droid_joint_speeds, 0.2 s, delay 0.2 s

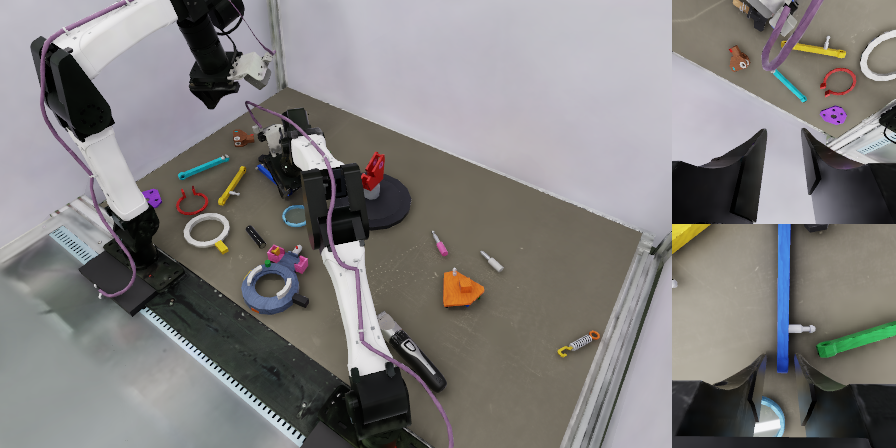R joints 52 152 135 -36 -14 -21, 356 203 18, 14 60 -78, 98 -22 0, 30. L joints -4 89 102 -87 -2 60, 293 322 265, 28 2 -96, -86 -43 -26, 36. Camera -230 -399 776, 54 42 -73, 60 -80 -1

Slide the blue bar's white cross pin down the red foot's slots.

[0.00, -0.06, -0.12, 0.06, 0.00, 0.00, 1.00, 0.00, 0.00, 0.00, 0.00, 0.00, 0.00, 0.58]
